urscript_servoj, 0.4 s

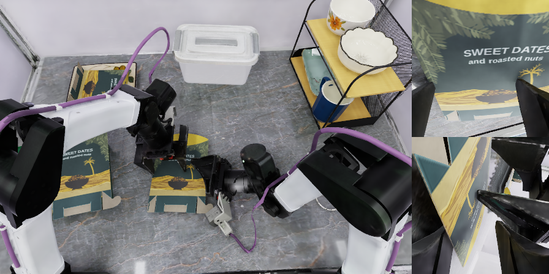R joints 38 116 31 54 -38 -113, 283 16 32, 16 91 -39, 2 39 92, 44. L joints -28 116 77 -47 11 -27, 290 99 23, -3 -20 -98, -2 -98 20, 84. Camera -2 -8 707, 49 1 -87, 0 -100 -1
servoj([0.6545, 2.0190, 0.5431, 0.9412, -0.6628, -1.9769]) # right
rq_move(122) # right
servoj([-0.4878, 2.0315, 1.3521, -0.8156, 0.1885, -0.4713]) # left
rq_move(2) # left

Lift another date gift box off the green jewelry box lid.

servoj([0.6548, 2.0191, 0.5431, 0.9397, -0.6627, -1.9768]) # right
rq_move(119) # right
servoj([-0.4211, 1.9302, 1.3499, -0.8728, 0.2978, -0.4133]) # left
rq_move(1) # left
